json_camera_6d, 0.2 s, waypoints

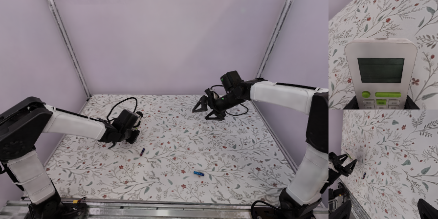R 171 20 720, -68 40 62, 74 37 57, 91. L -168 107 794, 5 5 100, 84 54 -7, 55. Camera 653, -2 -76 -65
{"right": {"position": [0.171, 0.020, 0.720], "rotation": [-0.001, -0.840, 0.543, 0.737, 0.366, 0.567], "gripper": 0.091}, "left": {"position": [-0.168, 0.107, 0.794], "rotation": [0.542, -0.840, 0.014, 0.839, 0.540, -0.070], "gripper": 0.055}}

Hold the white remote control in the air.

{"right": {"position": [0.130, 0.030, 0.697], "rotation": [-0.070, -0.677, 0.732, 0.632, 0.537, 0.558], "gripper": 0.091}, "left": {"position": [-0.129, 0.075, 0.764], "rotation": [0.643, -0.722, -0.253, 0.753, 0.657, 0.038], "gripper": 0.030}}
